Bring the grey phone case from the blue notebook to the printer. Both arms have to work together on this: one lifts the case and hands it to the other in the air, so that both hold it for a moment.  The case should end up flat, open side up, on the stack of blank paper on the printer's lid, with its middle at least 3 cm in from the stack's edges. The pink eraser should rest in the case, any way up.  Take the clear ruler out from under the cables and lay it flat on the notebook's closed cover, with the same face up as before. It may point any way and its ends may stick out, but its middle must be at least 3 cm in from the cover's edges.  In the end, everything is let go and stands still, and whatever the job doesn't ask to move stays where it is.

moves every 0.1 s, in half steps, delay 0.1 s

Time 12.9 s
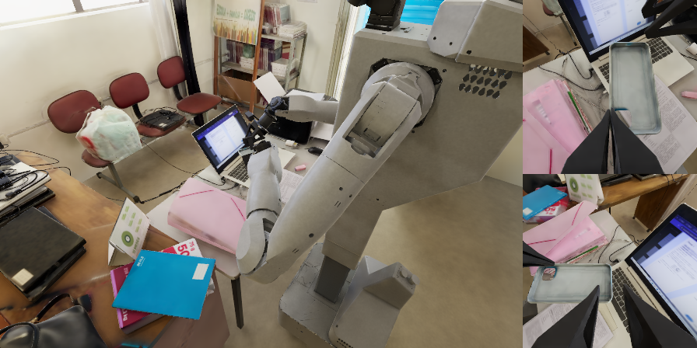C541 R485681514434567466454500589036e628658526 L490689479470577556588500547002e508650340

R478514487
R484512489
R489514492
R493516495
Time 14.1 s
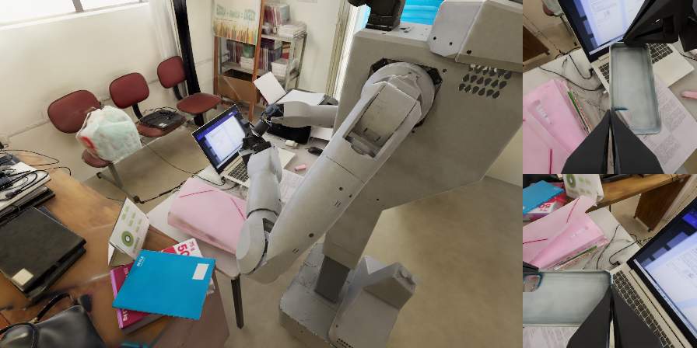C541 R481687510434567464453501588000e624659524 L490688479470577556588500547002e508650340

R500504502
hold
hold
hold
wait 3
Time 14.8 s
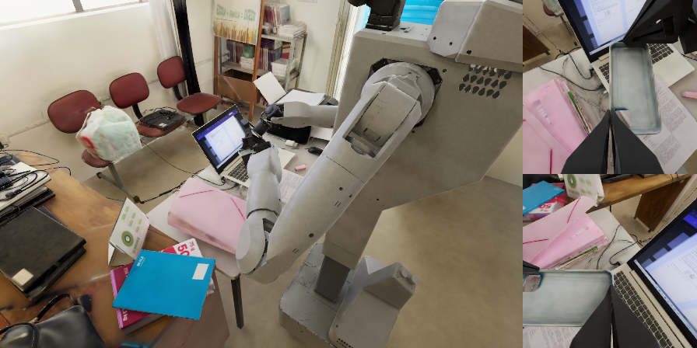C541 R480687510434566464453500588000e624659524 L490689479470577556588500548002e508650340

hold
R500500502500500498524
R500500502500500498524
R500498500498500500518
R499494494
R502496492
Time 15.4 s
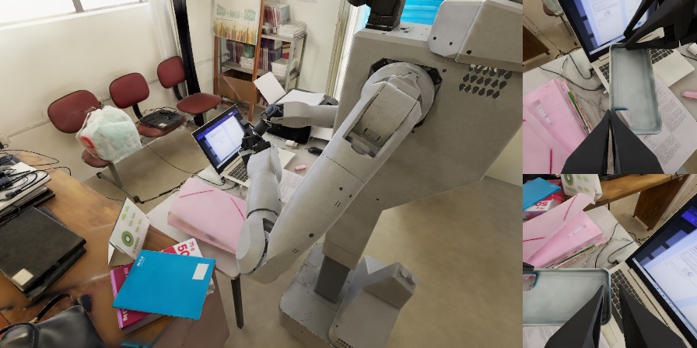C541 R480688512434567466454500589023e624659524 L490689479470577556588500548002e508650340

R501496496
hold
R500504500
R500506502
R498508502
R500512502
R500508500500500500477
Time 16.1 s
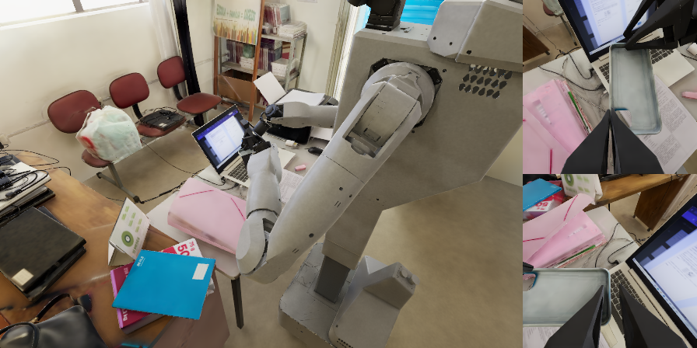C541 R480689512434567465453500589023e624659524 L490689479470577556588500548002e508650340

R500504498500500500477
R498502498502500500490
R497502504
R497502504
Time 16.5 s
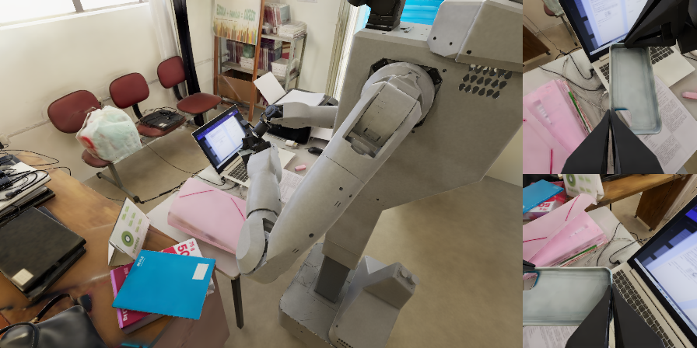C541 R480689511435567464453501588003e624659524 L489688479469577556588500548002e508650340

R497502504
R499502504
R499502504
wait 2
L500500500500502500531
L500500500500502500531
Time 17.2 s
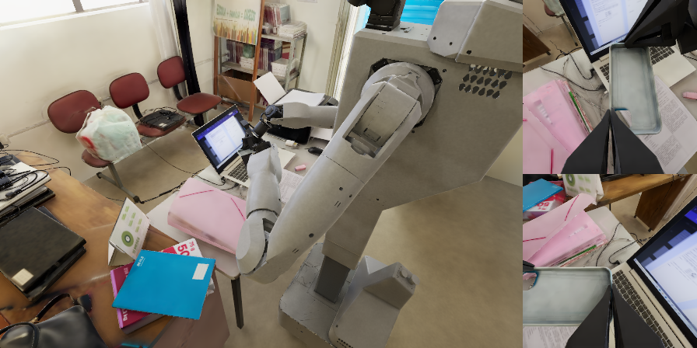C541 R480689512434567466453499589003e624659524 L489689479470577557588500547010e508650340

R503500496 L498498500500500500522
R504496489494498499498
R502496492
R501500496
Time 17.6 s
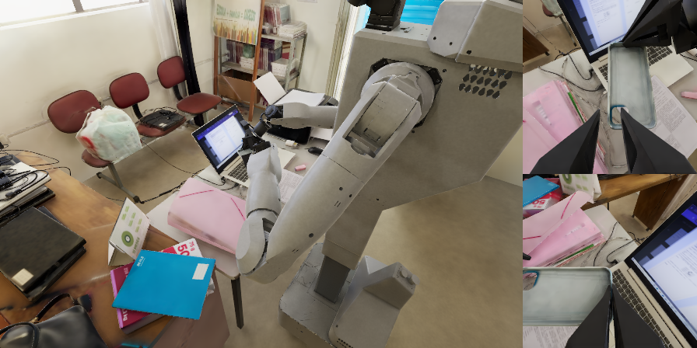C541 R480690512434567466454499589003e624659524 L490688479470577557588499547032e508650340

hold
L513492474498492500500
L528482451496484497500
L535488458497488495500
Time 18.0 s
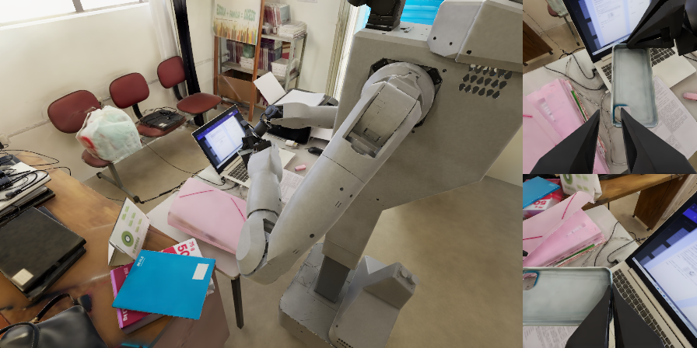C541 R480690512434567466454500589003e625659524 L490685475466577554585501553032e509650339

R518492522500504500498 L534518464497488495493
R536486544500508500498 L527536465497480495493e526508481
R549486559500510500498 L533542460495476493500e536514483
R540498547502506498498 L529530475497486493500
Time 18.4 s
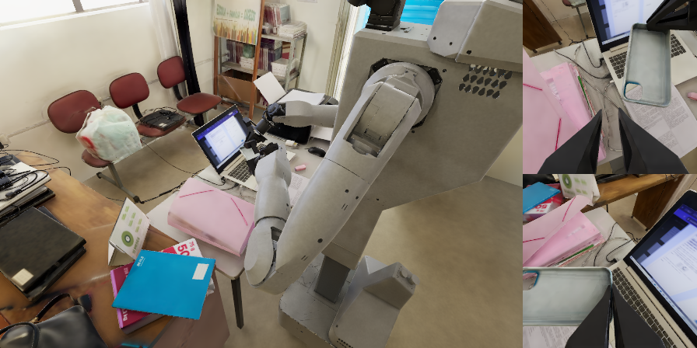C541 R485687518432566467457501590003e629659525 L495690467461580547578501563025e516652334

R538498542502506498498 L526534481497486495494
R542492547502508498498 L520540482497480495493
R548486554500510500498 L527556475493472493500e730602534
R540496547502508498498 L542566472493476486500e708584529
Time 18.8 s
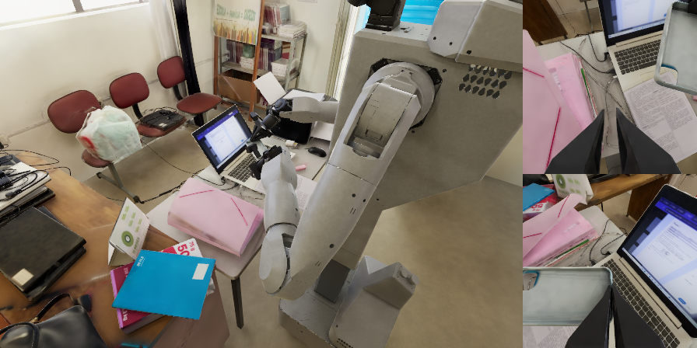C541 R492684527431566471462501592003e637657527 L494690466457579544573502568018e529659335

R540496545502508498498e539480520 L547586467489472484492e722578542
R544490545502508498498e542476523 L541594467489466484492e725566557
R549486553502508498498 L535598468489462484500e722556571
R537494548502506498498 L536584474491470484500e681538563
